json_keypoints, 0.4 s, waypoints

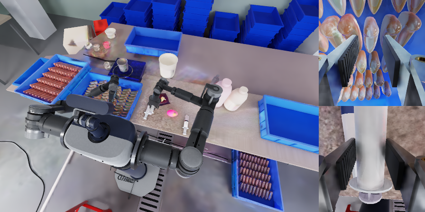R 441 -77 86, 13 18 -97, -8 -98 -19, 31. L 395 287 95, -8 33 -94, -100 -5 7, 29. Camera -135 -289 1122, 50 13 -85, 26 -96 1
{"right": {"points": [425.0, -98.4, 203.0, 443.2, -51.7, 91.0, 439.0, -101.9, 81.2]}, "left": {"points": [404.7, 247.3, 207.7, 370.3, 286.1, 96.7, 419.4, 288.5, 93.2]}}

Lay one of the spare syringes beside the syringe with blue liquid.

{"right": {"points": [364.9, 3.8, 205.7, 379.2, 53.0, 94.9, 378.7, 9.2, 84.5]}, "left": {"points": [404.6, 247.2, 207.6, 370.4, 286.1, 96.6, 419.2, 288.6, 93.2]}}
